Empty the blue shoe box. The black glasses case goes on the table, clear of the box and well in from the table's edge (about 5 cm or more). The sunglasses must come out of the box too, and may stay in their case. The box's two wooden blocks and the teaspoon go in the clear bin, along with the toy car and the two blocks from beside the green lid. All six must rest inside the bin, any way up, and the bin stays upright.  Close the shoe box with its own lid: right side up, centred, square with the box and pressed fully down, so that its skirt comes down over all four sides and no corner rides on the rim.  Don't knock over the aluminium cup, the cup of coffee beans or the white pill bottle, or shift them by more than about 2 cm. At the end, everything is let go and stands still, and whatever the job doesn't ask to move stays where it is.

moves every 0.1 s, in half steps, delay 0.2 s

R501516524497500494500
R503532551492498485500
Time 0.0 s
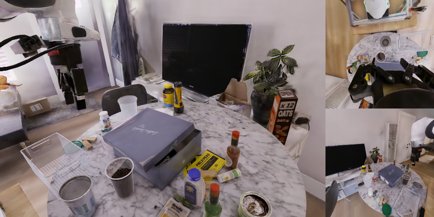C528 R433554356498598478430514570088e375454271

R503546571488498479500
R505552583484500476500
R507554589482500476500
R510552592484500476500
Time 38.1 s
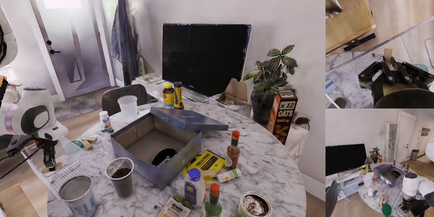C528 R371636383484598493458500591025e397472338

R493526511500508500490
R493524511500508500490
R491518511500506500490
R491512511
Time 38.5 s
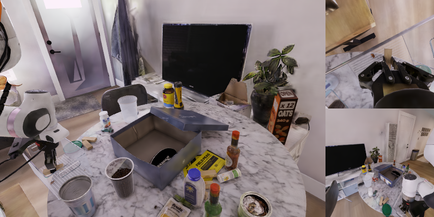C528 R371639383484598493458500591025e397474340

R491506511500506500490
R493504511502506500490
R493504511502506500490
R493504507
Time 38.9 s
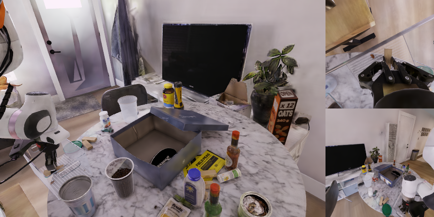C528 R371640384484598492458500591025e397476341

R495504506500504500514
R498502502500502500513
R500500502500502500513
R500500500500500500506
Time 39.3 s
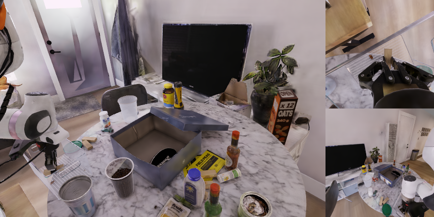C528 R370641385484599493461500592032e396476342

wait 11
R504460504
R505420509
R505380511
R507350507498498500500
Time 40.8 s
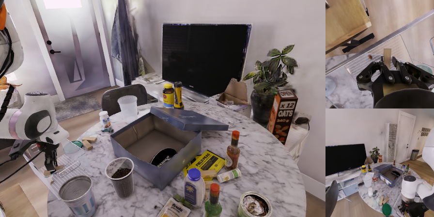C528 R370640386484599494461500592038e396475341

R508334497498484500507
R508330485498468500507
R512346499498456500512
R518364518498448500507
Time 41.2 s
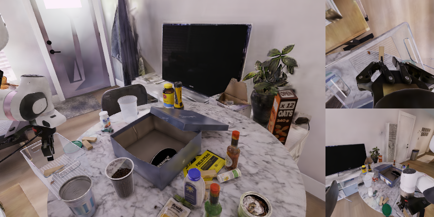C528 R369623390484599493457499590042e396466330

R527408545498454502511
R533444566498460504506
R540474579498464504505
R532494562496474504500
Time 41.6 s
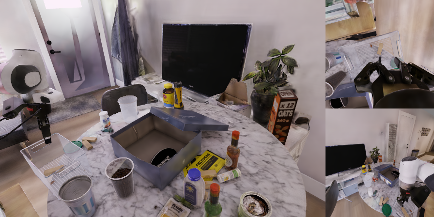C528 R371605394488599491438500579055e393459317

R529504567494474503506
R526508575493470505506
R529506590495468506505
R523504573495474506500
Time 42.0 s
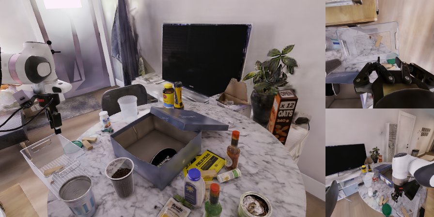C528 R376602404490599490428500570062e396461321

R524504577495474506506
R526504579496472504506
R529502590496468504505
R523502573496474504500
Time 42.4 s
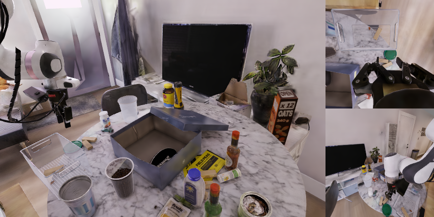C528 R380603416492599488419500559070e399466330

R522504577493474505506
R524506581493472505506
R527506591496470504505
R520506575496476504500
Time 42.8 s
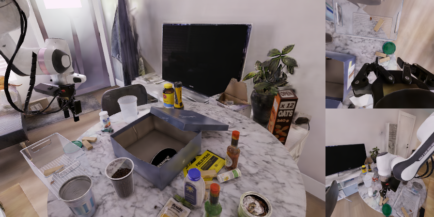C528 R384603426493599487414501551073e402471336

R519524572496470504512
R519540572496460504512
R516540562496464504512
R508562539495466506500
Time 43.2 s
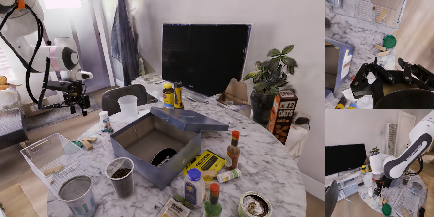C528 R388604436495599486408501539081e404478342

R502578516495470506500
R500586502496470504500
R498566502498476504500
R496556504500484504500
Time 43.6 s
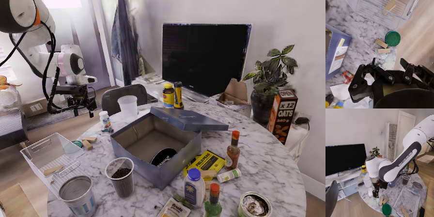C528 R390614440497598483403501523088e405487349

R497546506502490504500
R499542506502494502500
R499538506502494502500
R497534506502496502500
